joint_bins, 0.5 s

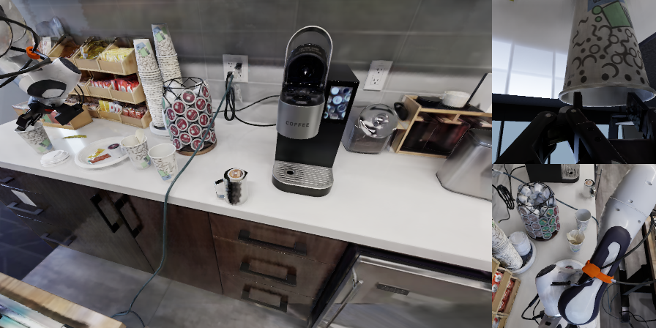R joints -10 51 47 -99 25 136 -108, 510 478 119, -33 71 -62, -91 -42 0, 50. Camera 68 -581 473, 76 24 -60, 29 -96 -1

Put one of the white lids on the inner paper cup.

125 71 123 100 113 124 167 254
